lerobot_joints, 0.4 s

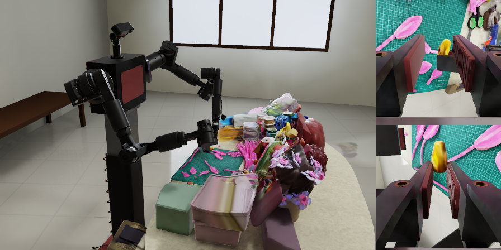R joints -63 86 107 -84 65 104 15, 445 -33 136, -17 75 -64, 13 -63 -77, 14. L joints 26 76 -49 -88 -61 79 -90, 469 12 170, 11 -50 -86, 19 -84 51, 31. Camera 939 -1677 888, -32 88 -34, 94 34 0
{"right_j1.pos": -62.5, "right_j2.pos": 85.7, "right_j3.pos": 107.0, "right_j4.pos": -84.2, "right_j5.pos": 65.1, "right_j6.pos": 103.9, "right_j7.pos": 15.0, "right_grip.pos": 17, "left_j1.pos": 26.2, "left_j2.pos": 75.9, "left_j3.pos": -48.9, "left_j4.pos": -88.3, "left_j5.pos": -61.2, "left_j6.pos": 79.3, "left_j7.pos": -89.9, "left_grip.pos": 36}

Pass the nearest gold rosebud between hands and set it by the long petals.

{"right_j1.pos": -62.5, "right_j2.pos": 85.7, "right_j3.pos": 107.0, "right_j4.pos": -84.2, "right_j5.pos": 65.2, "right_j6.pos": 103.9, "right_j7.pos": 15.0, "right_grip.pos": 14, "left_j1.pos": 25.6, "left_j2.pos": 77.3, "left_j3.pos": -47.4, "left_j4.pos": -87.6, "left_j5.pos": -59.9, "left_j6.pos": 78.8, "left_j7.pos": -91.1, "left_grip.pos": 37}
